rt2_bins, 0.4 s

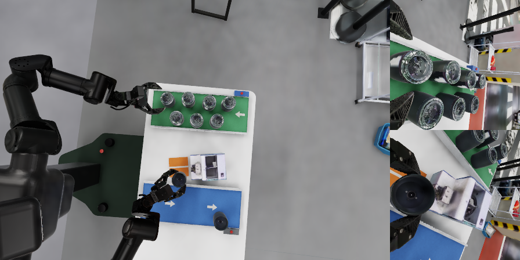R 486 107 132, 57 41 -71, 58 -81 0, 69. L 363 491 119, 79 22 -58, 27 -96 1, 94. Camera 542 259 1283, -2 8 -100, 99 11 -1

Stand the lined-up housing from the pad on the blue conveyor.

0 145 85 129 128 128 83 179 137 131 119 128 128 128 1
